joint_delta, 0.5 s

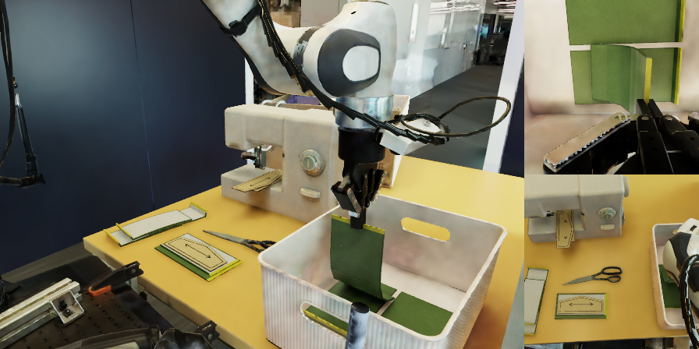R joints -51 30 35 -106 -25 131 -99, 605 -217 189, 1 -4 -100, -100 -10 -1, 3. Camera 73 -566 493, 63 70 -33, 75 -66 0

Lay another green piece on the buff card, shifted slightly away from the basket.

R538459511664585300570497
